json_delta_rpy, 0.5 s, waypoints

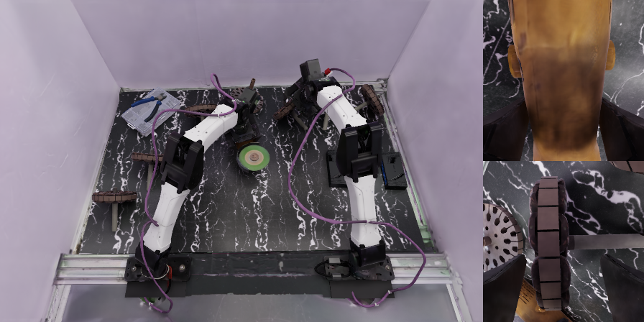R 569 -154 90, 56 6 -83, -61 -65 -46, 76. L 442 36 34, 31 -1 -95, 31 -94 11, 65. Camera -175 19 951, 51 3 -86, 0 -100 -3

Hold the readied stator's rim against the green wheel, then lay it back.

{"right": {"position": {"x": -59.5, "y": -87.4, "z": 38.5}, "rotation": {"roll": 9.2, "pitch": 6.9, "yaw": -19.2}, "grip": 0.76}, "left": {"position": {"x": 1.8, "y": -1.9, "z": -4.0}, "rotation": {"roll": -0.5, "pitch": -0.1, "yaw": 0.1}, "grip": 0.27}}
